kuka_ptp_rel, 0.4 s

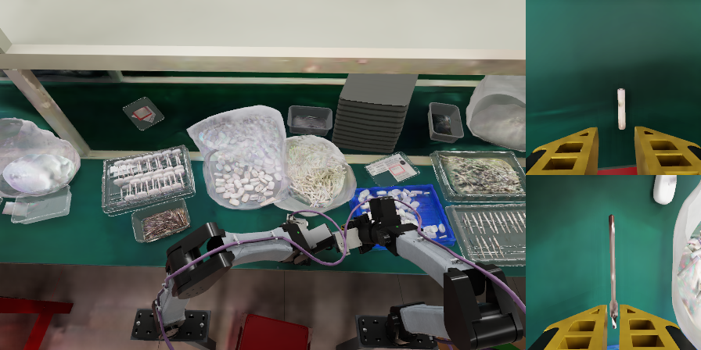R joints 12 79 33 -17 -21 -98, 270 -193 51, 35 44 -82, 81 30 51, 4. L joints -65 114 77 -44 -16 -57, 209 -27 38, 32 -2 -95, -11 -99 -2, 20. Camera -115 44 965, 54 2 -84, 3 -100 -1

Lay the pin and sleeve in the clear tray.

R: PTP_REL {A1 -1.95, A2 -1.82, A3 -5.40, A4 8.42, A5 -3.11, A6 -12.40}
R: GRIP(0.0)
L: PTP_REL {A1 0.05, A2 0.01, A3 0.14, A4 -0.09, A5 0.01, A6 0.04}
L: GRIP(19.3)
